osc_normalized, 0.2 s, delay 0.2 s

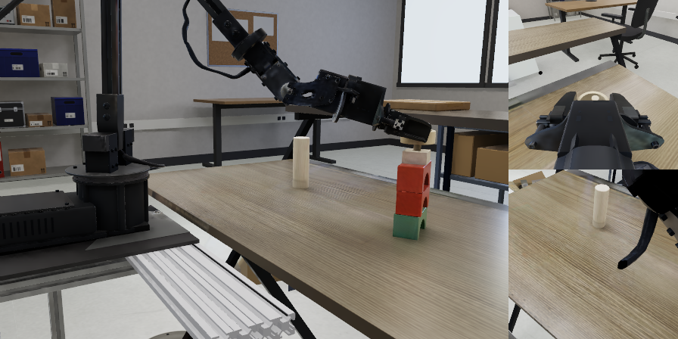R 314 -218 131, 78 -57 -27, -59 -81 0, 39. Camera -142 -599 186, 50 84 -19, 86 -51 0

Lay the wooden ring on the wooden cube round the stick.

[0.001, -0.002, -0.012, 0.000, 0.000, 0.000, -0.11]
